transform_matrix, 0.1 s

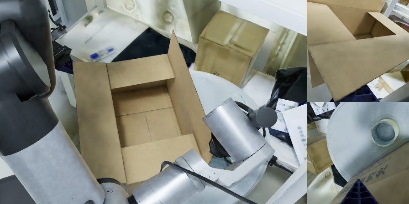R 430 -207 252, 36 39 -85, -73 -45 -52, 0. L 113 190 188, 65 -69 -30, -61 -72 32, 0. Camera 111 -539 958, 20 56 -80, 94 -34 0
right matrix: 0.584 -0.727 0.360 0.430 -0.802 -0.450 0.394 -0.207 -0.124 -0.519 -0.846 0.252; gripper: 0.000
left matrix: 0.441 -0.614 0.654 0.113 0.024 -0.721 -0.693 0.190 0.897 0.322 -0.303 0.188; gripper: 0.000

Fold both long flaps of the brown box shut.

right matrix: 0.505 -0.784 0.360 0.413 -0.839 -0.350 0.417 -0.205 -0.201 -0.512 -0.835 0.258
left matrix: 0.528 -0.570 0.629 0.124 0.076 -0.706 -0.704 0.188 0.846 0.420 -0.330 0.222
